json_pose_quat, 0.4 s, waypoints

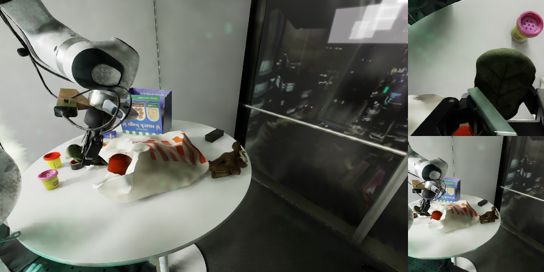R 303 172 130, -30 36 -88, 58 80 12, 51. Camera 33 -321 426, 84 33 -43, 39 -92 4
{"arm": {"position": [0.303, 0.172, 0.130], "rotation": [0.203, -0.287, -0.927, -0.130], "gripper": 0.051}}

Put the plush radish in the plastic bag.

{"arm": {"position": [0.343, 0.158, 0.092], "rotation": [0.172, -0.258, -0.945, -0.106], "gripper": 0.010}}
